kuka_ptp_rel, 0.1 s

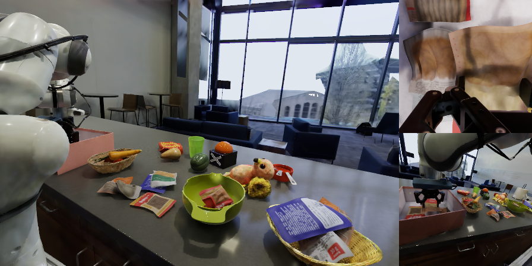R joints 32 39 22 -88 -17 124 54, 457 535 46, 0 -1 -100, -8 100 -1, 66. Camera -127 -444 382, 89 39 -23, 41 -91 4

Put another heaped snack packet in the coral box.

PTP_REL {A1 0.13, A2 -0.08, A3 -0.17, A4 -0.11, A5 0.15, A6 0.08, A7 -0.04}
GRIP(65.3)
